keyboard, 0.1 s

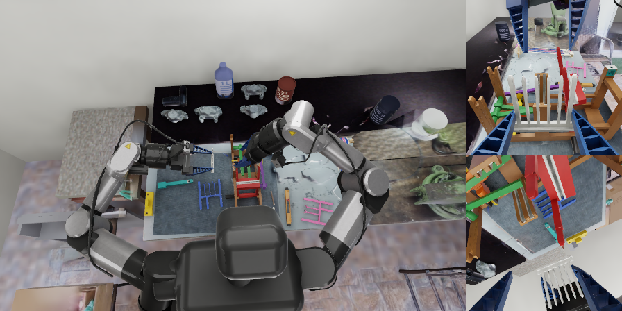R 7 863 360, -57 82 -2, -32 -24 -92, 73. L -104 899 358, 96 27 4, 5 -3 -100, 58. Camera 1133, -2 92 39, 100 2 0

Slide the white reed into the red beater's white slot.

R> a16 r8 w1 i3 q5 l1 L> a1 s1 x40
